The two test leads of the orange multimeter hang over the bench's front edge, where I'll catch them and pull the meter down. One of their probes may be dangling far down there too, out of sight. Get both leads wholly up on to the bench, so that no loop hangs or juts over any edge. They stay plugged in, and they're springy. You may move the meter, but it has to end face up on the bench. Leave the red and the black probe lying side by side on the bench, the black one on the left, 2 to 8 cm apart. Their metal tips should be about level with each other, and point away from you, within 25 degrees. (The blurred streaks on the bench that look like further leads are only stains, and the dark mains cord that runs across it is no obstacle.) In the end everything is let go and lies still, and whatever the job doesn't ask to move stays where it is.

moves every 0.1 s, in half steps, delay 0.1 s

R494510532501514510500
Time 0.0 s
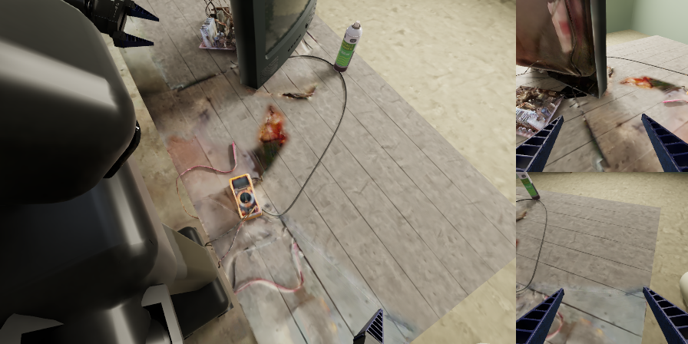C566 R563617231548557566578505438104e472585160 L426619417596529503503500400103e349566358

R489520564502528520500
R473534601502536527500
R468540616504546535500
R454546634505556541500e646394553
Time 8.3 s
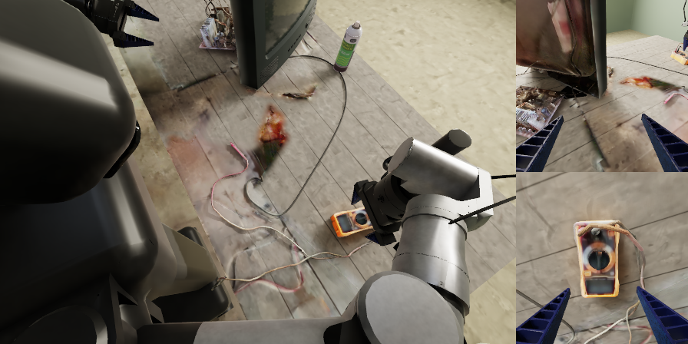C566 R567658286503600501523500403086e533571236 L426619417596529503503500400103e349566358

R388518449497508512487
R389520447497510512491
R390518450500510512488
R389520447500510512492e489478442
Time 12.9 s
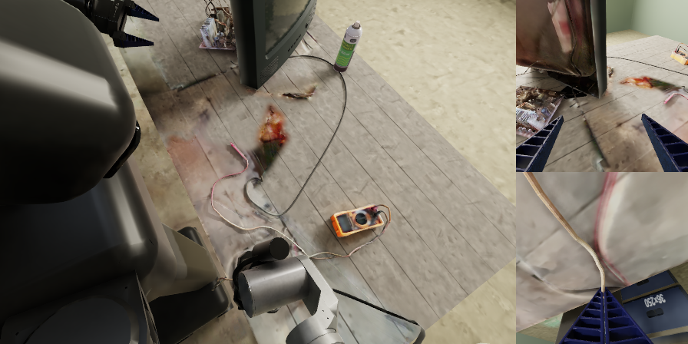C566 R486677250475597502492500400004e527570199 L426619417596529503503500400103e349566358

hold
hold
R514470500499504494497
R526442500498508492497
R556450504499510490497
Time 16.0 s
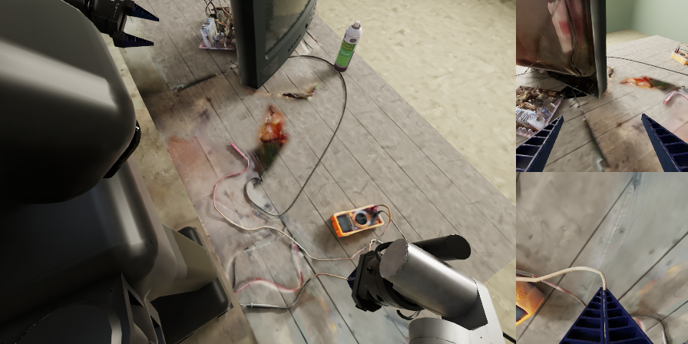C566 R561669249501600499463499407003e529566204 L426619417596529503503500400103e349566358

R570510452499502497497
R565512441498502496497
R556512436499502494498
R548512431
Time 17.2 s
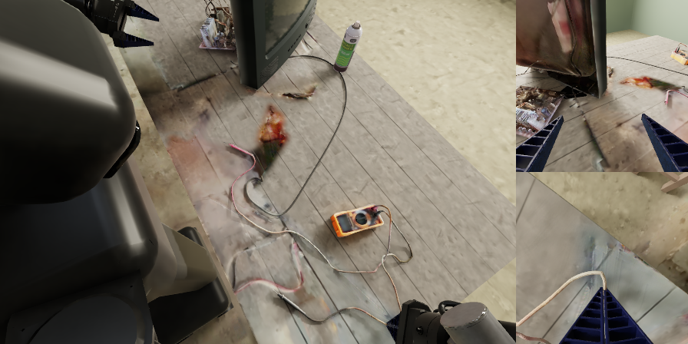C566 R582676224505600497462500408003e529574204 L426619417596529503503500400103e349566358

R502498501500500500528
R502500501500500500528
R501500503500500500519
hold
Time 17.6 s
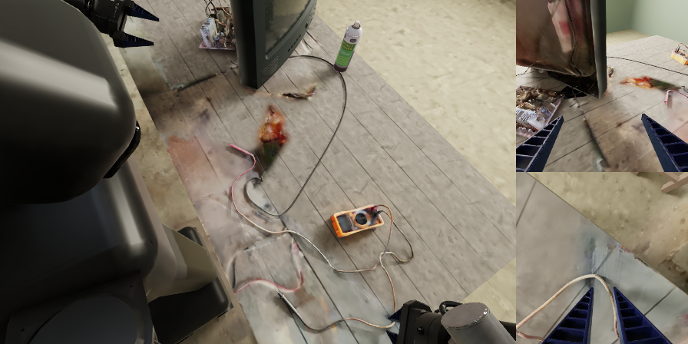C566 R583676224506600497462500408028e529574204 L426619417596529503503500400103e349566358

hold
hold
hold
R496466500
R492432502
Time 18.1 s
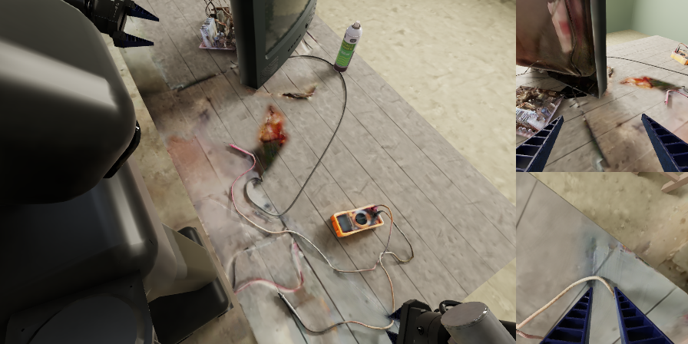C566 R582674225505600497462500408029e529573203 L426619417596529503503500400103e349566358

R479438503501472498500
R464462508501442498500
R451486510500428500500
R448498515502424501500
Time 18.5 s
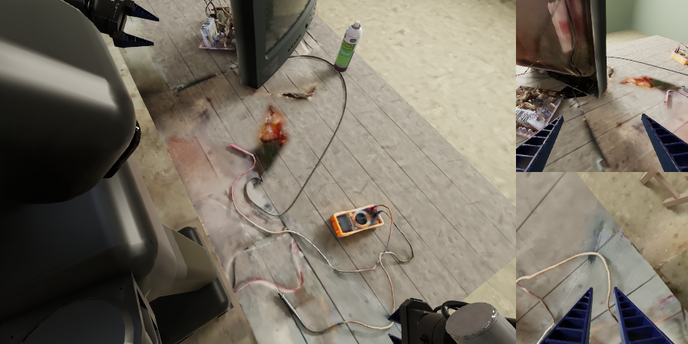C566 R577664225507600499488500401029e526566197 L426619417596529503503500400103e349566358

R442506513502424501500
R442506511500424500500
R440508510500424500500
R439508511502424501500
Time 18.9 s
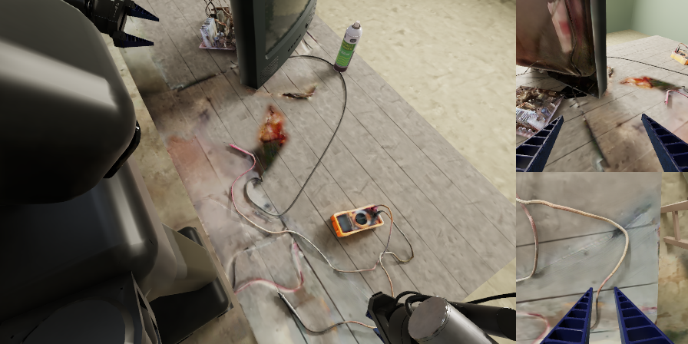C566 R566665228506600503545500410029e522562191 L426619417596529503503500400103e349566358

R440508510502424501500
R440508510500424500500
R440508510500424500500
R438510509502424501500
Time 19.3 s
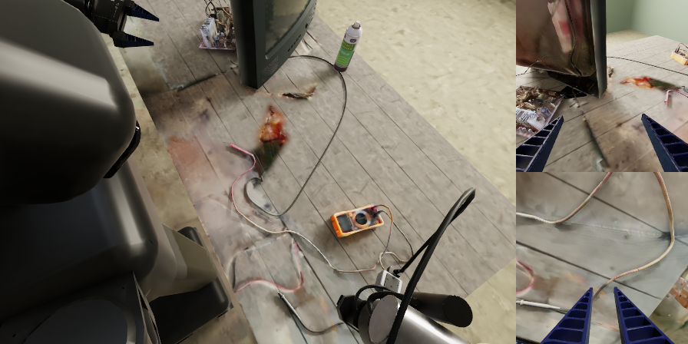C566 R554666231504600507586500450029e519560187 L426619417596529503503500400103e349566358

R439510507502424501500
R437510506499424502500
R438508509500424500500
R438508509500424500500
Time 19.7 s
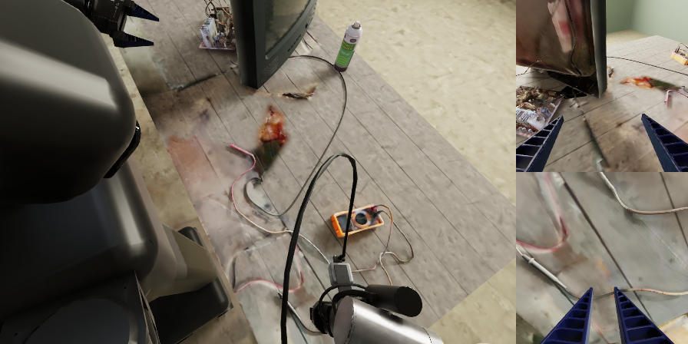C566 R543668233500600508600500506029e516559184 L426619417596529503503500400103e349566358

R438508509499424502500
R438508509501424503500
R440508505502426501500
R442508506500428500500
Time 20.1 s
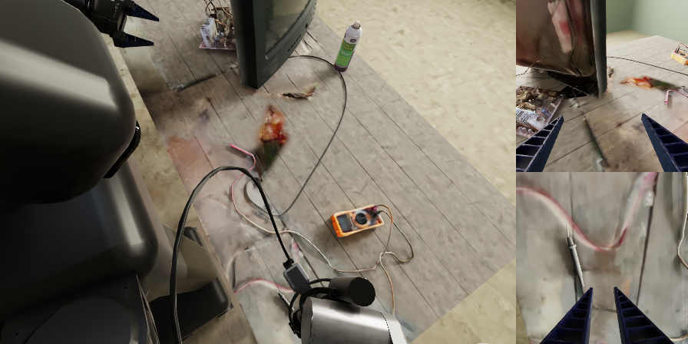C566 R531669235495600507581500559029e515559183 L426619417596529503503500400103e349566358

R455506505499448502500
R467506503499466502500
R484504499500484500500
R489502498
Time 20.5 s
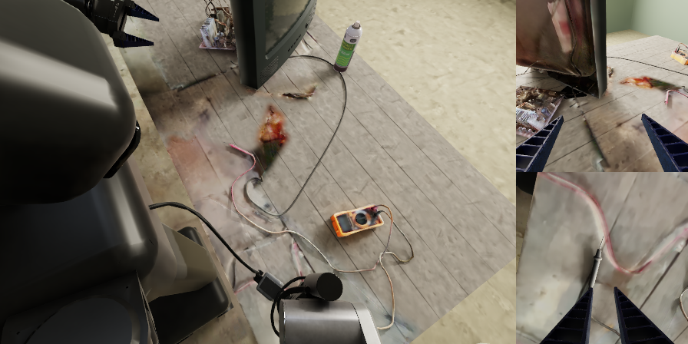C566 R524670237494600505556499583029e515559183 L426619417596529503503500400103e349566358

R498502496
hold
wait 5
R495506497502520504500
R491514492505540508500
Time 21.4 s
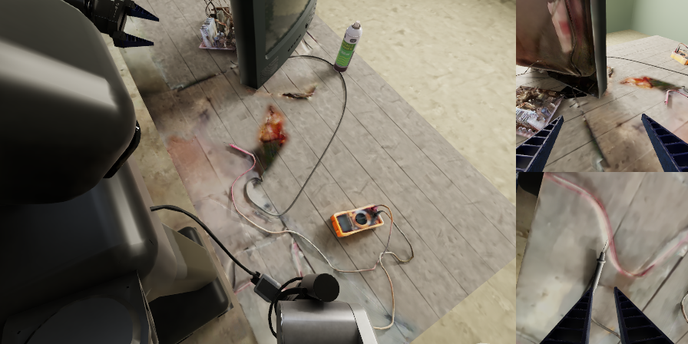C566 R523671236493600506558500582029e515559183 L426619417596529503503500400103e349566358

R490518489503540507500
R494520491502532504500
R495524497502516504500
R497528498
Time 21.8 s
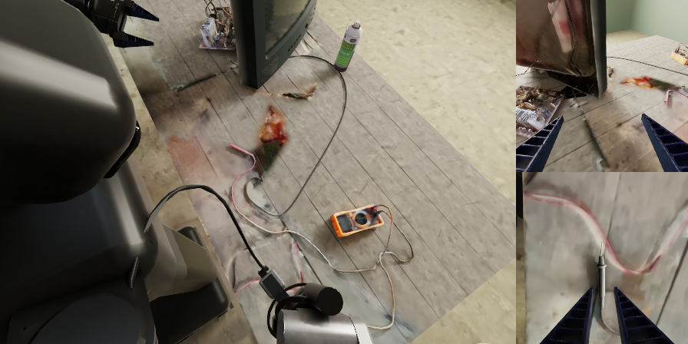C566 R521674235491599510576500565029e514560182 L426619417596529503503500400103e349566358

R498518499500500500471
R498506499500500500471
R497500501500500500484
R497500501500500500491
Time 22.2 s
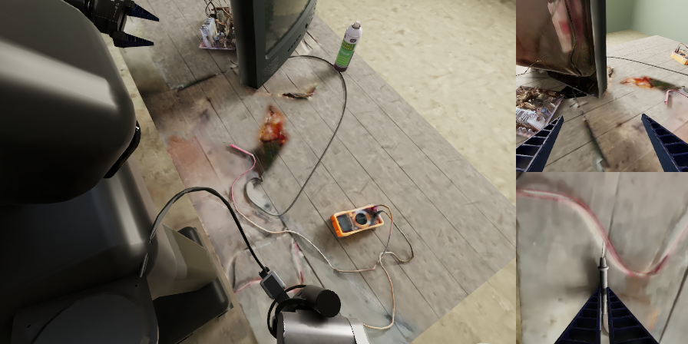C566 R521677235491599511577500564010e515561182 L426619417596529503503500400103e349566358

R497500501500500500491
R497500501500500500491
hold
hold
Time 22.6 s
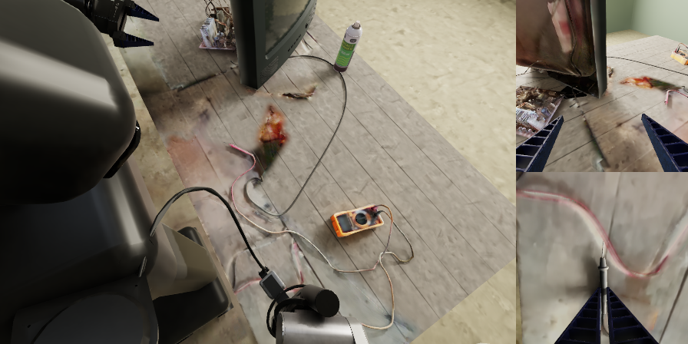C566 R521677235491599511577500564010e515561182 L426619417596529503503500400103e349566358

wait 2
R501468506500516500491
R502434508500532500491
R511416535503546499491
R512414557504558498491
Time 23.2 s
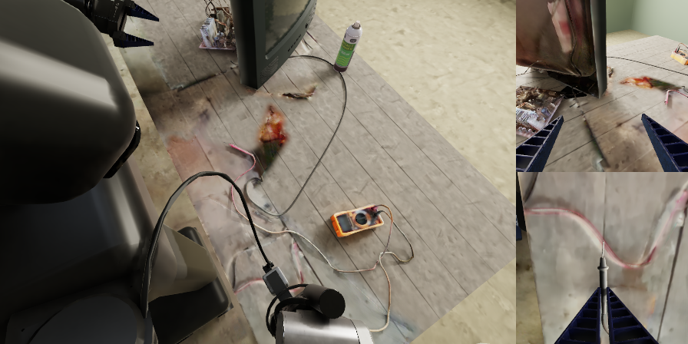C566 R520669236492599511587501550010e513558181 L426619417596529503503500400103e349566358

R518448592502558497491
R520486616502554497491
R520502628504552498491
R519504625503554499491
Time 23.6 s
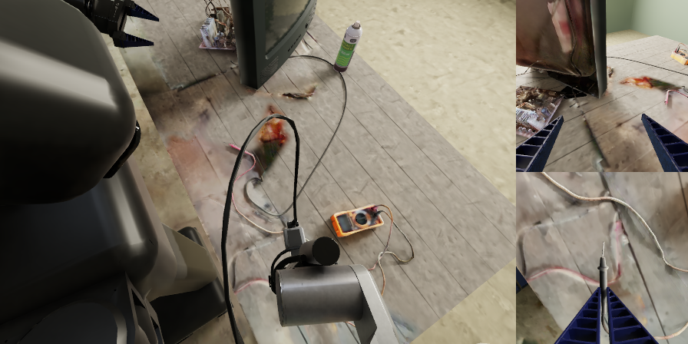C566 R523661255499599515600500507010e521560191 L426619417596529503503500400103e349566358

R521506626501554498491
R522504627502554497491
R522504627502554497491
R522504624501554498491
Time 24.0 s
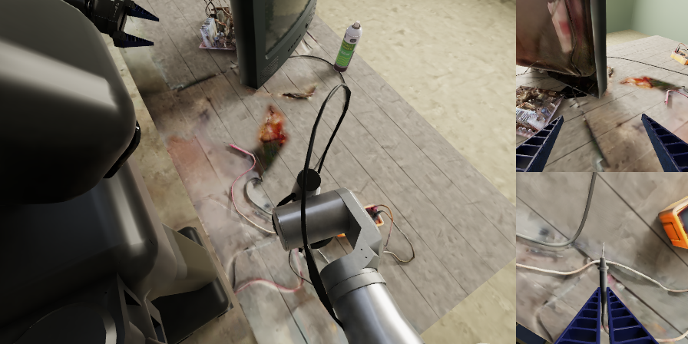C566 R526663280505599514594500465010e531566215 L426619417596529503503500400103e349566358

R520506619503554499491e504512618
R521508614503554499491e494510612
R517520579501536498491
R513530548501518498491
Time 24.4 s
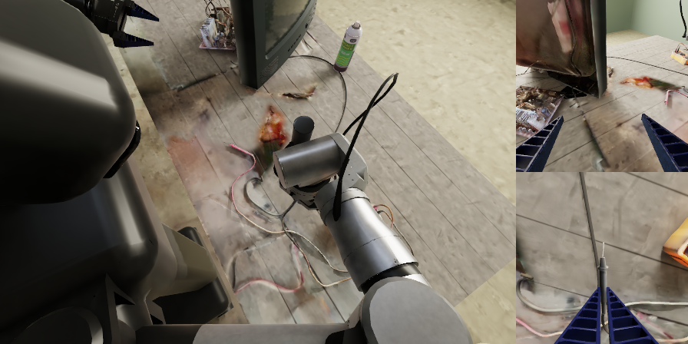C566 R529665304511599513574501433010e533570238 L426619417596529503503500400103e349566358

R508540521500508500491
R502544513
R501544506
R500542504
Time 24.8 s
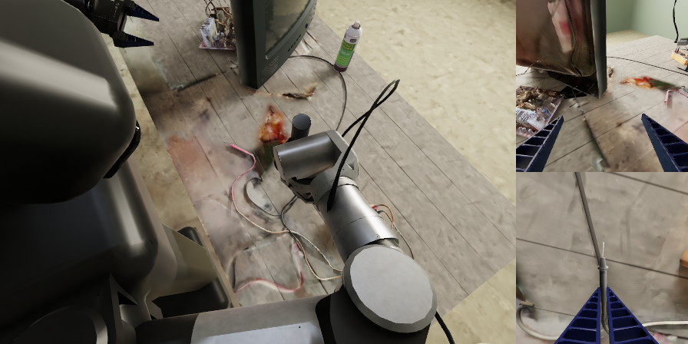C566 R530673308512599512570500429010e532575244 L426619417596529503503500400103e349566358

R502524501
R500508500
hold
hold
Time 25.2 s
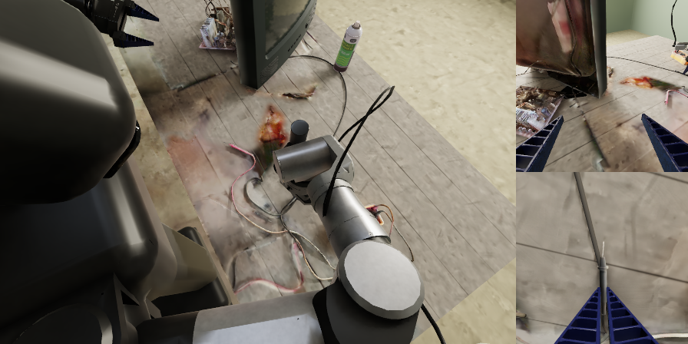C566 R530677309512599512570500429010e531578245 L426619417596529503503500400103e349565357

R502500501500500500517 L526514495489484503500
R502500501500500500517 L554528493478466505500
R500500500500500500513 L575536478471456505489
L587542474468450506489
R500470500 L588544465465450507488
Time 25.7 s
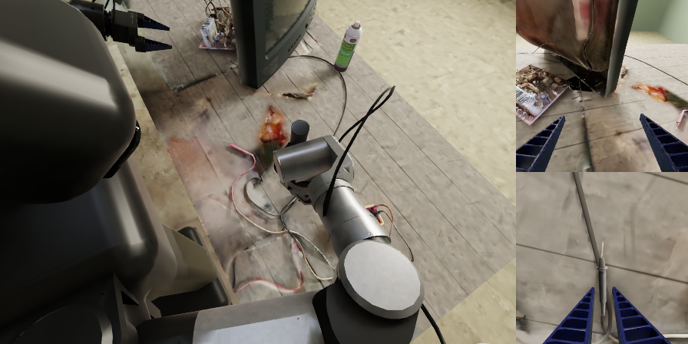C566 R531677309512599512570500429025e531577245 L436625418590535525531485406097e347563353

R500440500 L585542461465450507493
R515416476502500497500 L580540458465450507490
R522414445 L582540452466450505493
R533434417502500497500 L578540447466448505490
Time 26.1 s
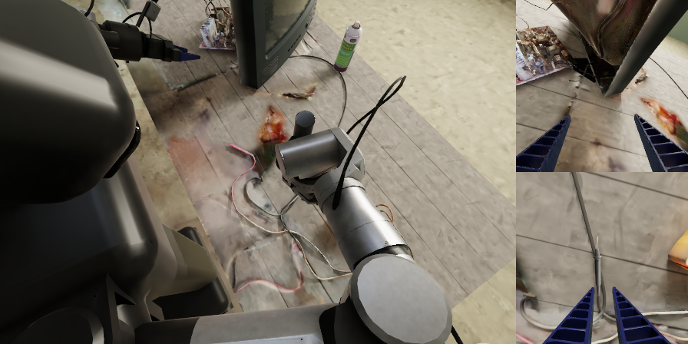C566 R532665304512599512570500429025e532571239 L451635412573549547565468431083e348569355

R536454405 L579540441464446506493e587602613
R536466397502498497500 L580542439460446508490e638572645
R518480441 L554522458475466506493e606536602
R503494483 L528502482493486503500e556510549
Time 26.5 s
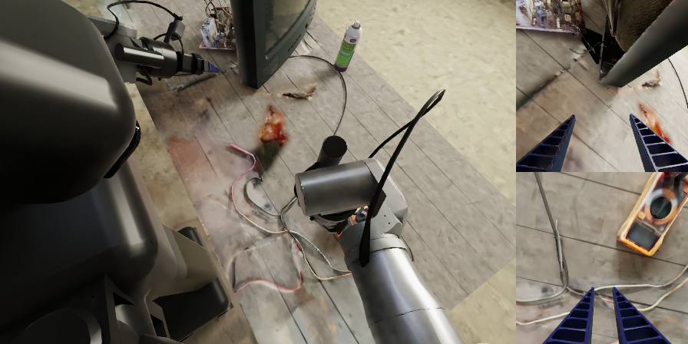C566 R539656286514598513571499429025e532563220 L463644404553564555585458467071e360585371

L509498494
hold
hold
hold
